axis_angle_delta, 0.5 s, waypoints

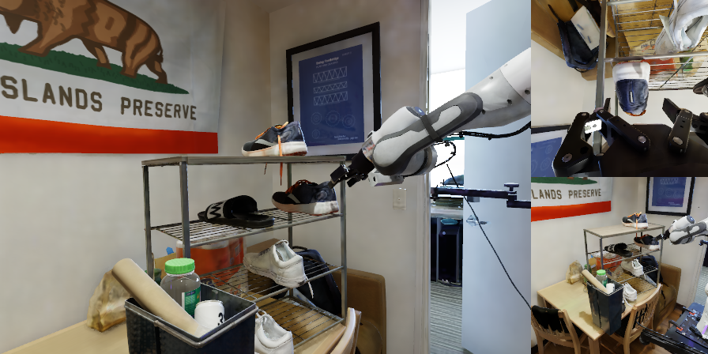R 549 -258 526, 75 -28 -60, 35 94 1, 87. Camera 138 710 606, 60 -80 -4, -80 -60 -2

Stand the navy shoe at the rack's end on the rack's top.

position: 7.8 -1.6 -3.6; rotation: -0.75 -0.65 0.08 1.4
